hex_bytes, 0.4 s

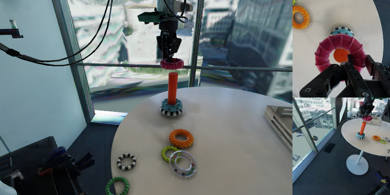R 83 178 654, 0 100 0, -49 0 87, 28. Camera 428, -1 48 88, 100 3 0

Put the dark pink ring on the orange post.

7FE801802800800800FEE
